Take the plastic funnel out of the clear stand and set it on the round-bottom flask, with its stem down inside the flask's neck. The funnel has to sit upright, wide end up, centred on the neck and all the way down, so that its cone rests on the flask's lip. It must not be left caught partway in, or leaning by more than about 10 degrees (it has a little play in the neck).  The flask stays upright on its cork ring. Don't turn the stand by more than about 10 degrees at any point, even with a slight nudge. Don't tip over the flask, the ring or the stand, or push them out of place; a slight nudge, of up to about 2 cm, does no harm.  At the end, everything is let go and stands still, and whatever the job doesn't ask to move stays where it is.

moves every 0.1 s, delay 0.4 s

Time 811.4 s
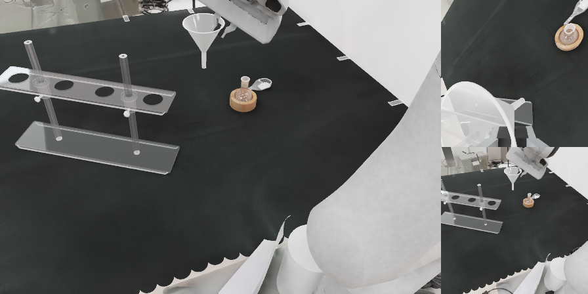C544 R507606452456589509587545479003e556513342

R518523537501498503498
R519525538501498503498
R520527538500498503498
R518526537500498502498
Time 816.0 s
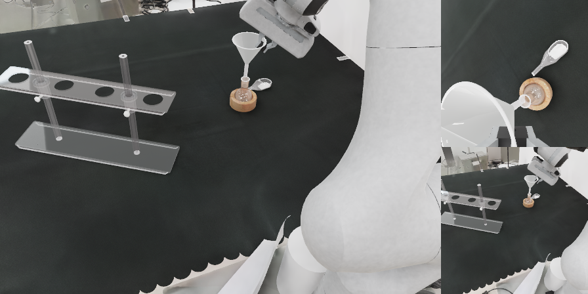C544 R534635487453588508586547481003e553533378

hold
hold
hold
hold
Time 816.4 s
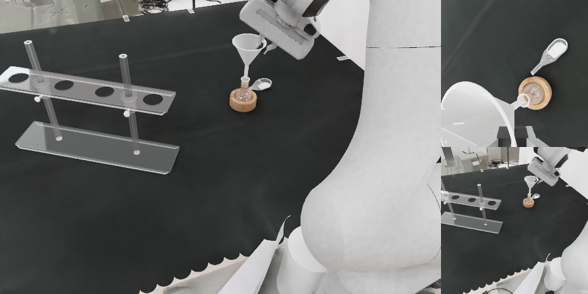C544 R534635486453588508586547481003e553533378

R499502500
R499505501501499501498
R500505501
R500507501
R501509501
R501511502
R501513502
R501512502
R501512503
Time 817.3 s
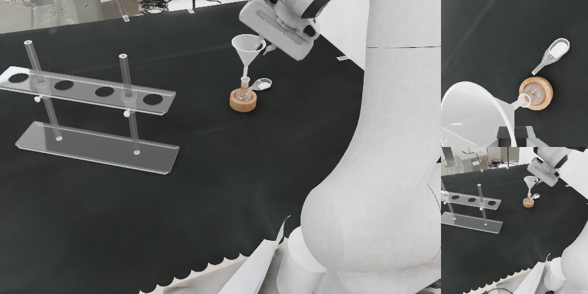C544 R534636486453588508586548482003e553533378

R501511503
R502511504
R502512505
R502512505
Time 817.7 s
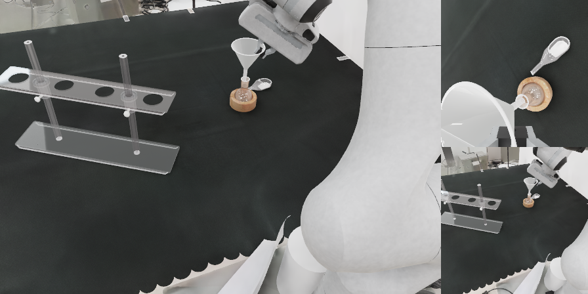C544 R534639486453588508586548482003e553534379

R502513506
R502512506
R502512506
R502511506
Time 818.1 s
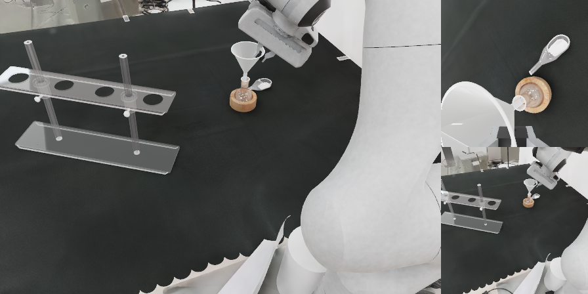C544 R534642486453588508586548482003e552535380

R502511506
R501512507
R501512507
R501512507
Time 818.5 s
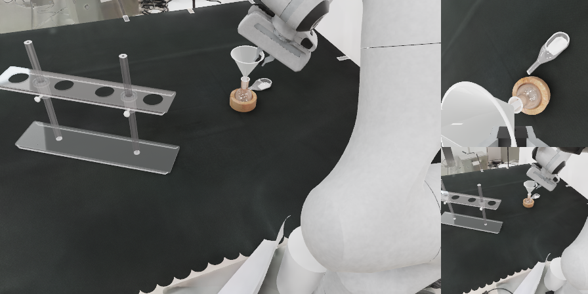C544 R534645485453588508586547482003e552536381

R502510507
R502506505499500501498
R502503504
R502501504
